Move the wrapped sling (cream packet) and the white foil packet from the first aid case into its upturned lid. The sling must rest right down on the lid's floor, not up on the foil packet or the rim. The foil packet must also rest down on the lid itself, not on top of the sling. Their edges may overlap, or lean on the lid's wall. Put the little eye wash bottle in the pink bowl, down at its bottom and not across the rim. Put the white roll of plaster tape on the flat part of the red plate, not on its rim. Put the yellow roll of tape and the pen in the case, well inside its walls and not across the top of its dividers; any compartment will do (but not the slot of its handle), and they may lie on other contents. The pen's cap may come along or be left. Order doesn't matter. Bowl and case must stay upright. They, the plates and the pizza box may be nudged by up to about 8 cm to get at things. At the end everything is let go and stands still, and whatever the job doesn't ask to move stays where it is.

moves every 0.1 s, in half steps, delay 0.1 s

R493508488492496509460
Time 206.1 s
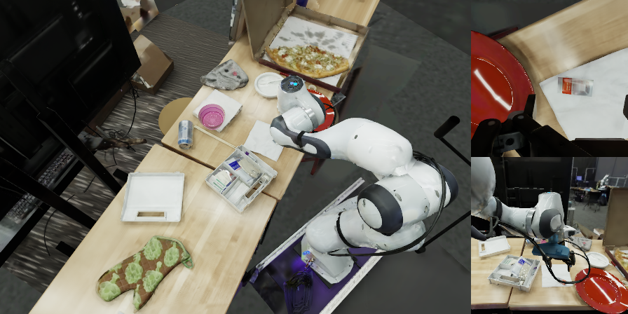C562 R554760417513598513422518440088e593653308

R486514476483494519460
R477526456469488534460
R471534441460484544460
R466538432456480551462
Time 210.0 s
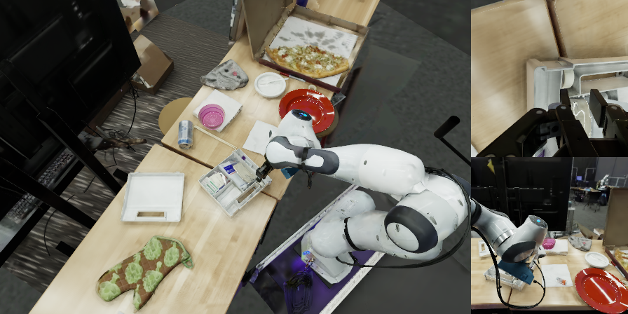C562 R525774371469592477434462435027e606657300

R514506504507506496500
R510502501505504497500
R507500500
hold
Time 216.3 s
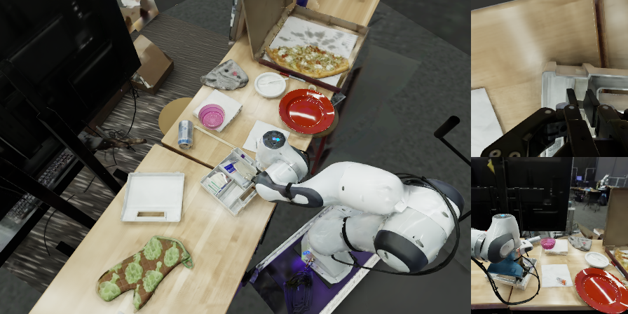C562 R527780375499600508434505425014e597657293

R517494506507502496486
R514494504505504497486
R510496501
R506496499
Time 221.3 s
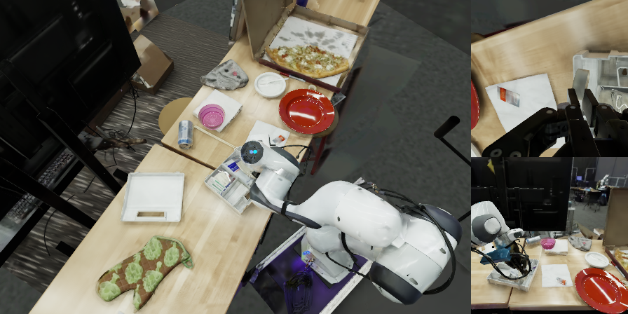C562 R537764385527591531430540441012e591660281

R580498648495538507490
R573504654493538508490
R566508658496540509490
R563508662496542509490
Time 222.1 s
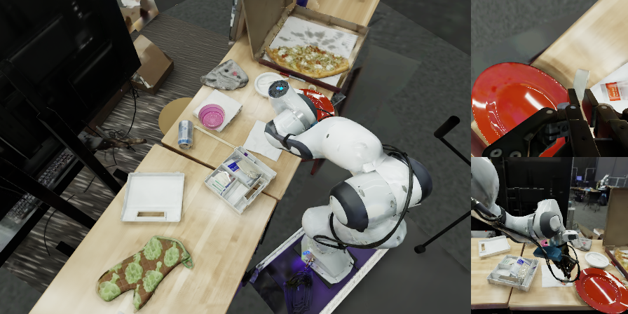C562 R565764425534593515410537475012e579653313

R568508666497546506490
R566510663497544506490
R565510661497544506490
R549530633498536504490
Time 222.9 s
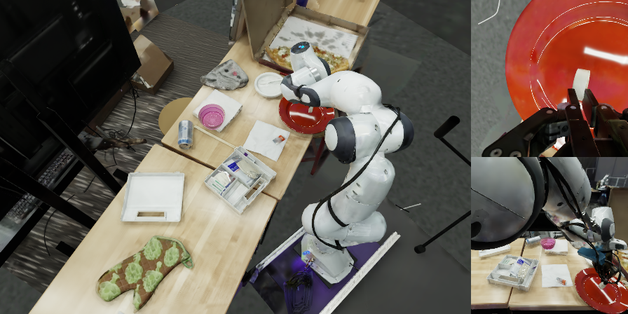C562 R586773461533594498406533510012e585662354

R483540519
R482516517505498501490
R483504514505498501490
R482504513505498501524
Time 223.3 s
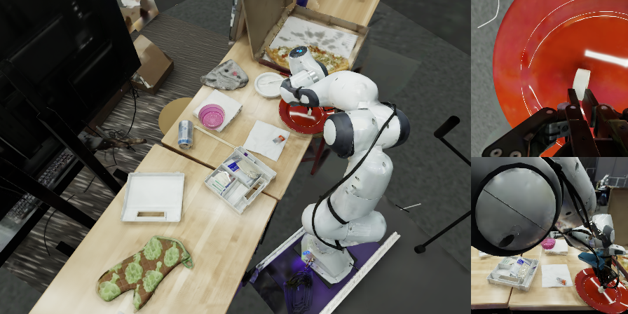C562 R587779462533594497406534511012e585665358

R482504513505498501524
R482504513505496501524
R481500515505496501514
R484496512505496501500
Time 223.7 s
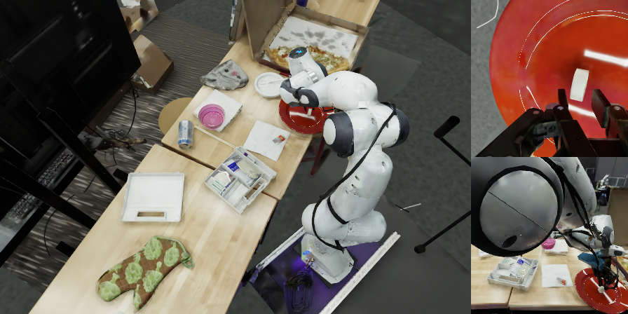C562 R586781463533594497406533511034e585665359

R491494508
R496494505
R500496500
R502496499
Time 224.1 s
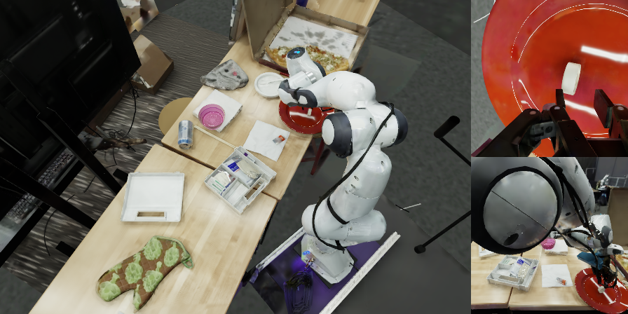C562 R584780464533594500406533510037e584665359

R501496497
R501496497
R500496496
R500496496
R500498496
R500498496
R500500496
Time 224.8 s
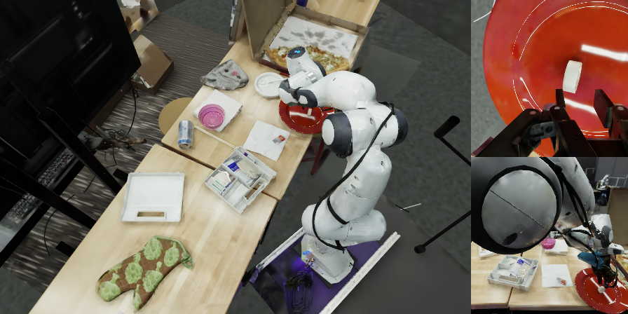C562 R584780464533594500406533510037e584665359

R500500496
R500500496
R500500496
R500500496
R500502496
R500502496
R500500496
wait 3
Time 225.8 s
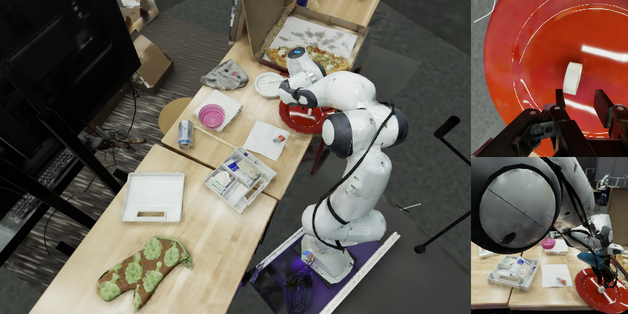C562 R584780464533594500406533510037e584665358

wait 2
R500476500
R500450500
R510440529501506509521
R520436558500514516521
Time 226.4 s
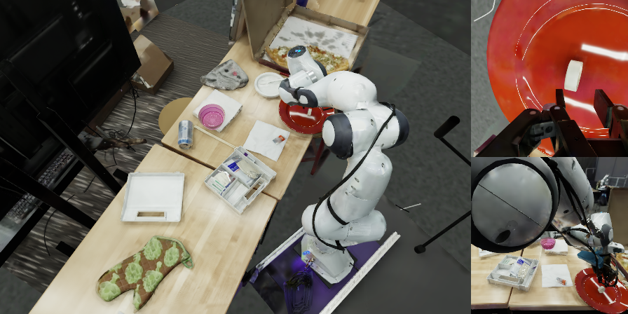C562 R584777464532595501406532511038e585664358

R537458604502522527518
R549482638501526534508
R555508660500530537500
R554526670500530539500
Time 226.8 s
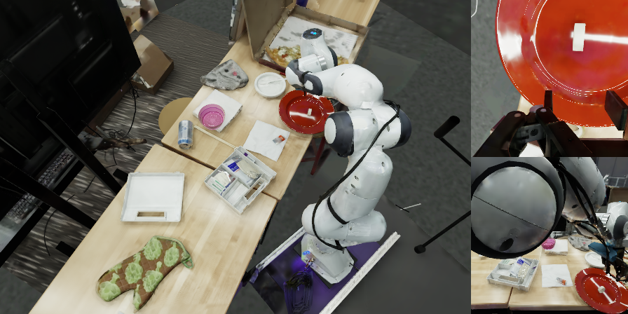C562 R588767475520598501404519522058e587666361

R543532655498526536500
R535532637497522532500
R520526595498512520500
R508518562498506513500
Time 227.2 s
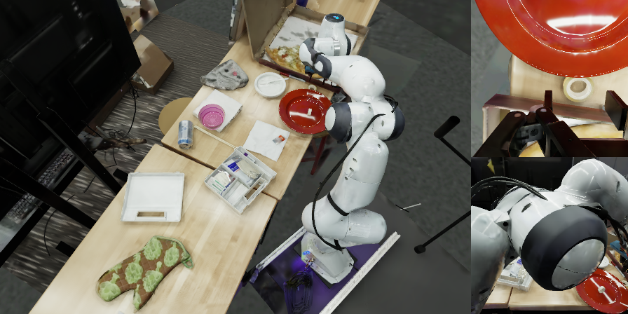C562 R596769494504600501406503535058e592678374

R499512535497502506500
R498508520496502505500
R498506513496502505500
R500510512
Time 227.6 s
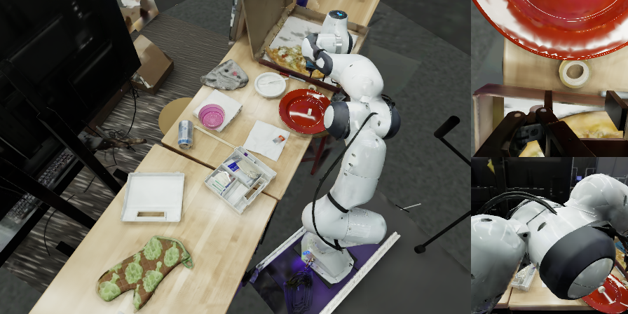C562 R596770499501600501407501536058e593684379

R500510512
R502506511
R502502508
R502496503
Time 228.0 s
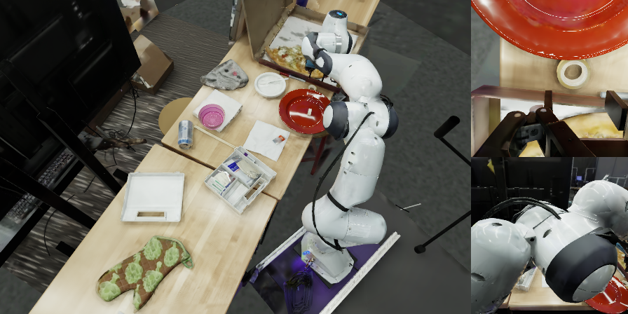C562 R596772500500600500407500537058e594686381

R503494501
R502496496
R502498496
R501500495
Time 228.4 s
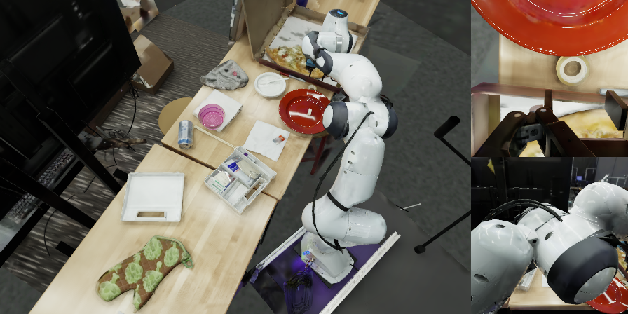C562 R596771501500600500407500537058e594687382

R500500496
R500500496
R500500496
R500500496
R500500496
R494526490
R488552484
R487572485
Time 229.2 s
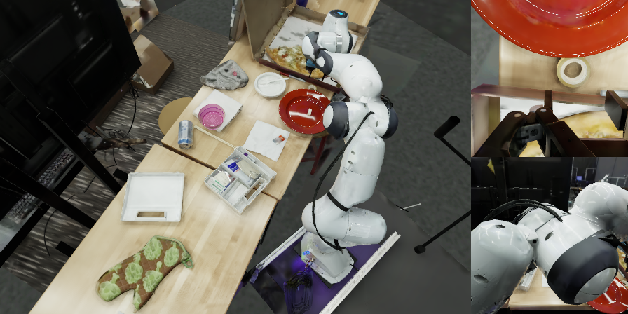C562 R596774499499600498407500537058e594687382

R489580488
R493578495
R497572502
R501550506
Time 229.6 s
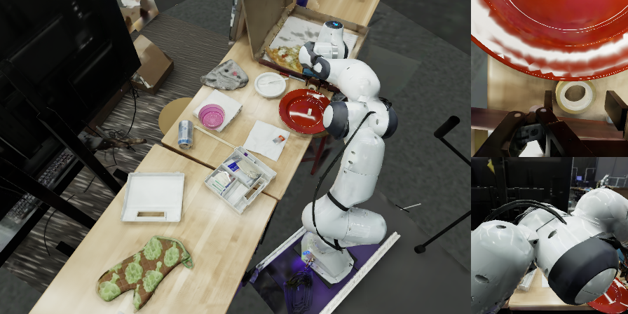C562 R594784497499600497407500536058e594688382

R503528510505502497500
R506512510505502497460
R506504510505502497460
R507502512505502497460
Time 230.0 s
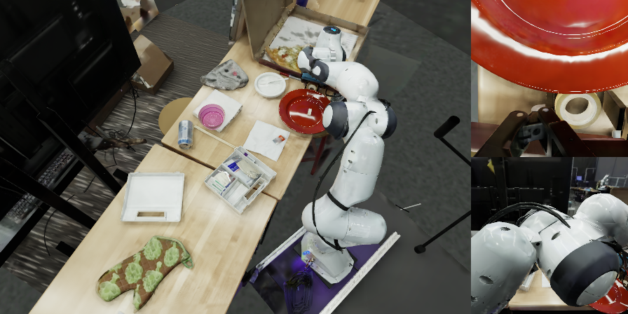C562 R593788496498600497407499536050e594689383

R506502510505502497460
R505504509505502497460
R503504505502502496460
hold
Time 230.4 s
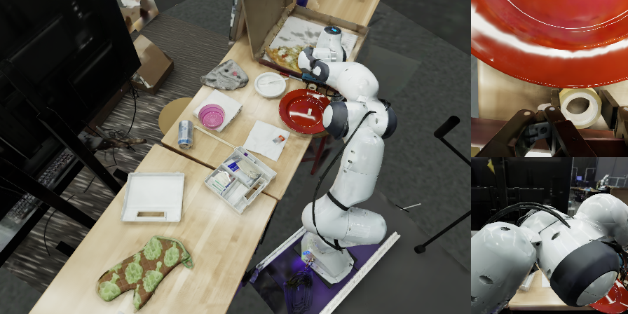C562 R594788498499600499407499536045e594689383

hold
hold
hold
R482502506
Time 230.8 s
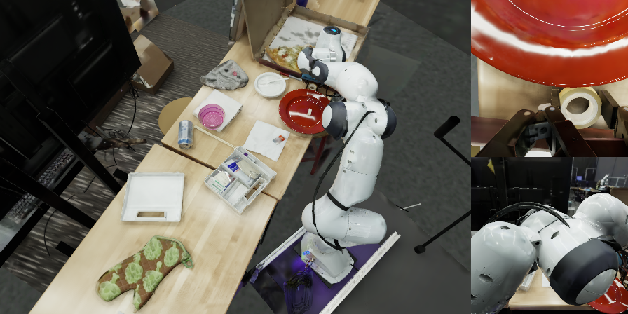C562 R594788498500600500407500536045e593689383

R463500512
R444498516
R437496523
R451472523
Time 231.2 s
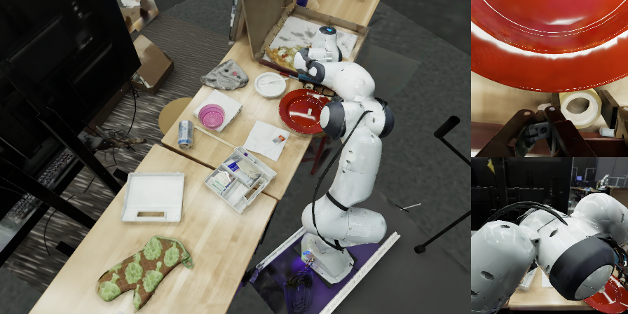C562 R587788499500600500407500537045e591689383

R469446522
R491402517
R503368510
R506358503
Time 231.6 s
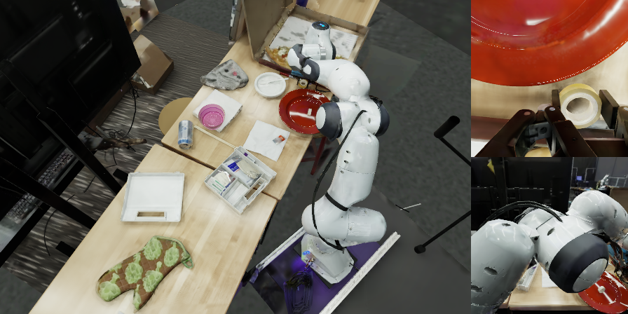C562 R583780502500600501407500537045e589688383

R505362497
R501406495
R499448494
R499478494495498503490
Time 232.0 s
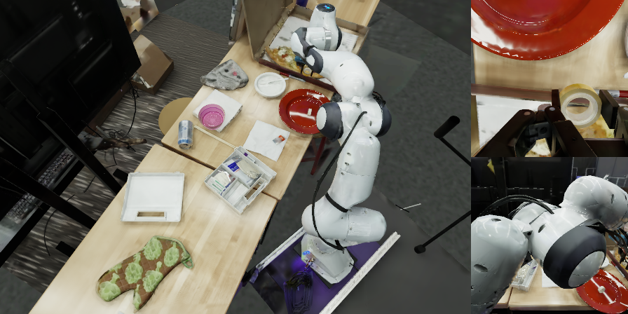C562 R584764502501600502407500537045e588686381

R499490494495498503490
R499492494495498503490
R498492497
R497492499
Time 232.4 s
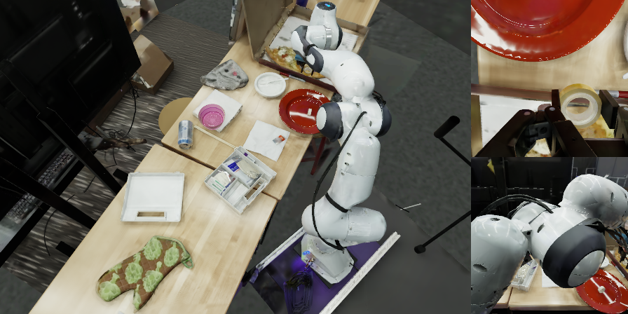C562 R584763501501600500407501537045e588686381

R498496504
hold
R499502503
hold
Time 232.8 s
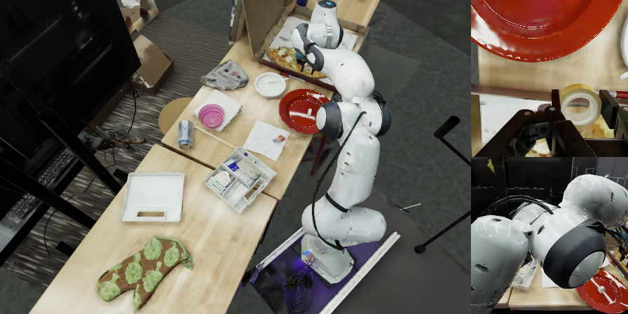C562 R583762501500600500407500537045e588686381

hold
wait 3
R491498496e498496497
R466494489500494500490e489488493
R426490476500488500490e476474482
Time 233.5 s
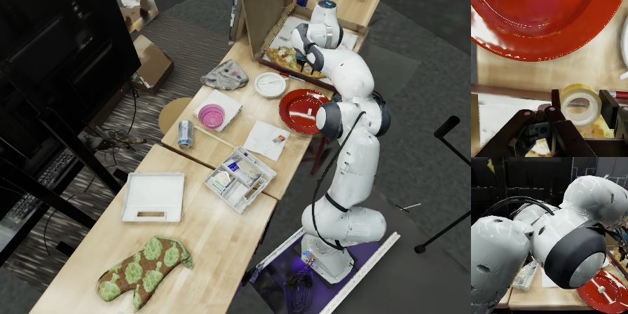C562 R583763502500600500407500536045e588686382

R381482458499480498490e458458467
R342476430499472498490e447438448
R312470398500464496490e438418425
R298468365501458495490e436402401
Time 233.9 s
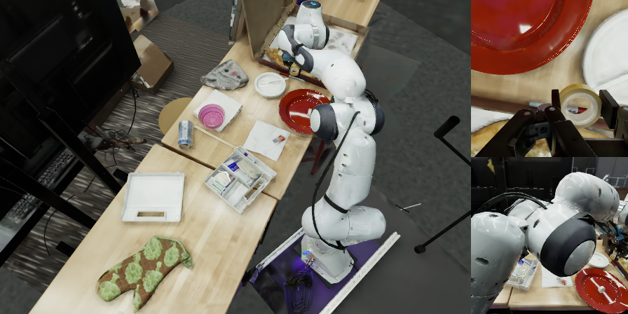C562 R560760497499600499403499523045e580682378

R293470333502454496490e439392378
R298476302502450496490e449388359
R314482273504448495490e462388342
R390490325505464497490e484414373
